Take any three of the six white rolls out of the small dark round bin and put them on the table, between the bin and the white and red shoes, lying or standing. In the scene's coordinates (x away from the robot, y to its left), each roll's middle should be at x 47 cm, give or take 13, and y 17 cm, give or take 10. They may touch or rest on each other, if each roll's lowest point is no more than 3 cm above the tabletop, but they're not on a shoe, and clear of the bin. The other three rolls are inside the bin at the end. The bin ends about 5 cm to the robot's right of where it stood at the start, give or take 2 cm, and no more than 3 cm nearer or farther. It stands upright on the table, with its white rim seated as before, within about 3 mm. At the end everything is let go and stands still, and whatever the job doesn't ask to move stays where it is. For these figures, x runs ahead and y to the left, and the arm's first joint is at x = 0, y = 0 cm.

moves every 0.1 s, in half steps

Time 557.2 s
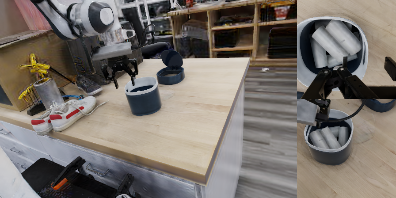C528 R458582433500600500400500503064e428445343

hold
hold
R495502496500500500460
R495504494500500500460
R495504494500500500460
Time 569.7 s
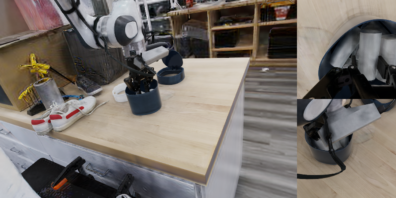C528 R474594432498600502426500432039e441453349

R507518500496500495500
R507516500496500495500
R507516500495500496500
R507514500
R504510501
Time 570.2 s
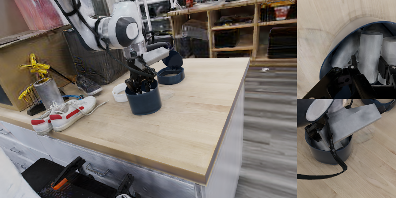C528 R475595432499600501427500432039e441453350

R500506500
R498502499
hold
R497496498
R497496498
R497496498
R497496498
R498496496
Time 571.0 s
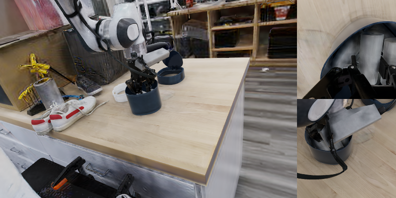C528 R475596433500600500426500432039e441454351

R498496496
R500496497
hold
hold
hold
hold
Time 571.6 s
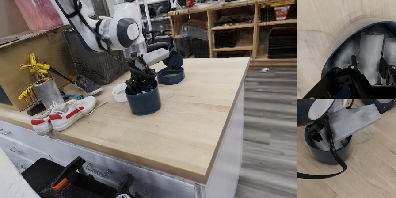C528 R475596432500600500426499432039e441454351

R498498499500500500462
R498496499500500500462
R498496499501500498464
R500496500501500498474
R502496501501500498478
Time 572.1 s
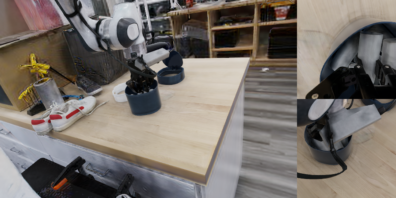C528 R475597432500600499426499432023e441454351

R502496501501500498478
R502468501501500498478
R500442500
R497402498
R491374496
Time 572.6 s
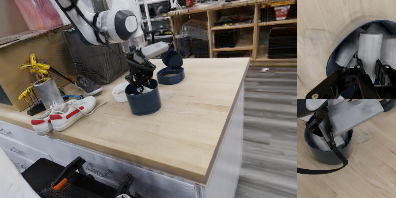C528 R476589433501600499427500432023e439451348

R465380487
R440398477
R417442468
R403476460
R397498458
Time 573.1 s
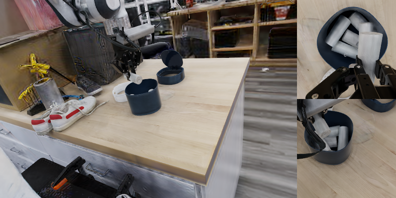C528 R465573430502600499427500432023e430443337

R421504466
R424504471
R425504474506502502490
R415504474508502503490
R427504481509502502490
